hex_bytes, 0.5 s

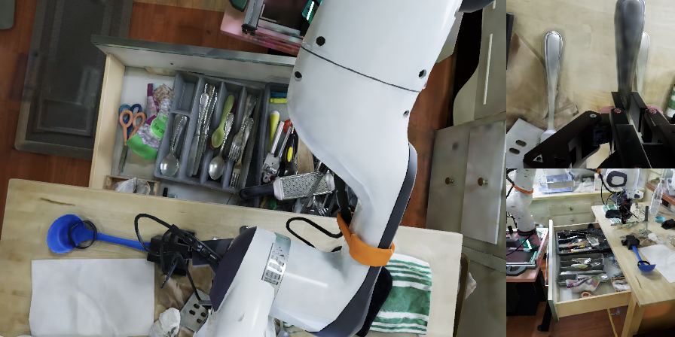R -13 679 -193, 2 100 2, 100 -2 8, 14. Camera 751, -1 100 3, 100 1 0

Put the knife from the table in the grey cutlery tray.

7FF7FD7F9800800800FFF
